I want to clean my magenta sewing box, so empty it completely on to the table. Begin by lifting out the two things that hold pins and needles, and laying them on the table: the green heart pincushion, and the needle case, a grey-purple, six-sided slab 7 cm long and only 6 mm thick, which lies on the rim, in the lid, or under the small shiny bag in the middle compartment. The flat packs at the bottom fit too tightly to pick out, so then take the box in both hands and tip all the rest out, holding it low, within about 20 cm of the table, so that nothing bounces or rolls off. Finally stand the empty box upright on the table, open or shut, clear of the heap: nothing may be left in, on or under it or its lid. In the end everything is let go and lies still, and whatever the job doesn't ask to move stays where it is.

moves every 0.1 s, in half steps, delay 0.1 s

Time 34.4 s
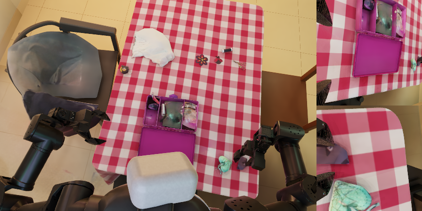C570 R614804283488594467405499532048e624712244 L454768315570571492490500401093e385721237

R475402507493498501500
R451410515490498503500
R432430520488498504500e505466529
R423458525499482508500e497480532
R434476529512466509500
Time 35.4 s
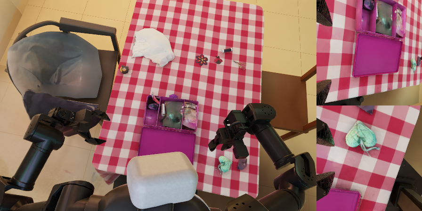C570 R575784298489596475403484484046e619709258 L454768315570571492490500401093e385721237

R377502557528444516495
R373504556526444518494
R369502556526444518500
R369500566532436515495e449454575
R350500568535428519500e439466568
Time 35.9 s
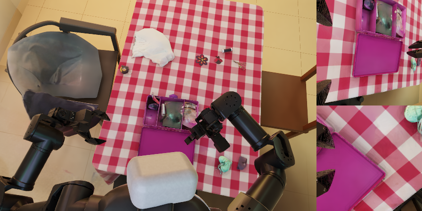C570 R548786309483598488420479444038e607711273 L454768315570571492490500401093e385721237

R338500573539422520495e438468564
R325496578541418524500e440454562
R323494575541416524495e440444562
R328494566539414520500e436446558
R380498538527434512500e451460541
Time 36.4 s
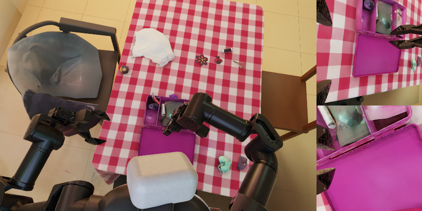C570 R513787326468595504463491407032e596703285 L454768315570571492490500401093e385721237

R441506513515462503500
R486508508507488499500
hold
hold
hold
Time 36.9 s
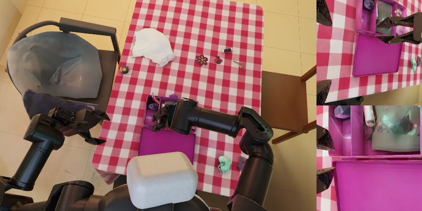C570 R501787329463593505487500401031e589698290 L454768315570571492490500401093e385721237

hold
R500516500
R500534503
R496550501
R492558499
R488552497
R490542497
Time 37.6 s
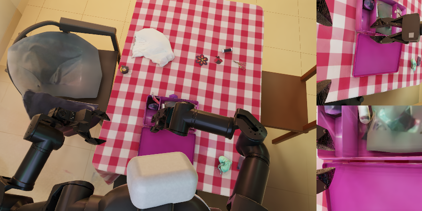C570 R500795330463593506487501401031e587702290 L454768315570571492490500401093e385721237

R494522499497500500470
R499508498497500500470
R502504503502500499479
R504506502502502499486
R504504502502502499486
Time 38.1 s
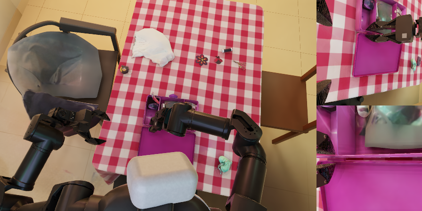C570 R498800330463593504487499401016e584704290 L454768315570571492490500401093e385721237

R506504501500500500486
R506506501
R506506501
R506504501
R506504501
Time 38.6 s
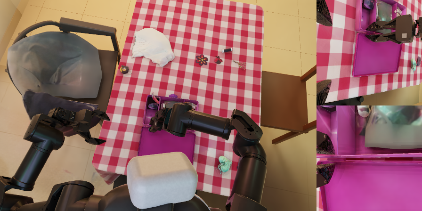C570 R498800330462593504487499401016e585704290 L454768315570571492490500401093e385721237

R506504501
R506504501
R506504501
R506504501
R502504503500504497490
R499502508500510497490
R495500519500520500490
R491500527500528500490
R490500539500538500490
R486500547498546501490
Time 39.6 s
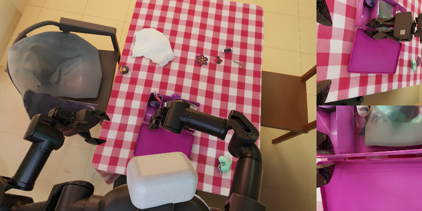C570 R497799335465593511471501404016e580708289 L454768315570571492490500401093e385721237

R492500555498556504490
R497502561500562503490
R507502561498562504490 Le493490501
R513502559496562505490e462520494 Le493490501
R529502556497564502490e474512495
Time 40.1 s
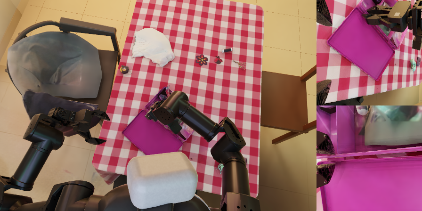C570 R497799350475593528427501431016e569718286 L454768315570571493490500401093e384721237

R539502556498564501490
R547502550497564502490
R552502543498564504490
R561502539500564503490 L507502502
R565502531498562504490e508510491 L514504505
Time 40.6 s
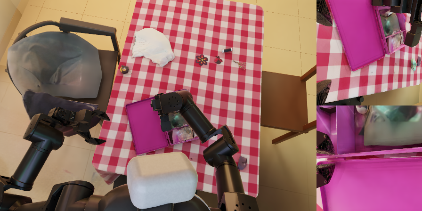C570 R508799364493593537403502478016e564723284 L454768315570571492490500401093e384720237

R571502523498562504490e518510491 L531510511501498502491
R587504521500562500490 L546516517501496502491
R586504509498562501490 L566522520501498502482
R588502500498562501490 L575526525500496503486
R593502489500562503490 L582526524500496503481
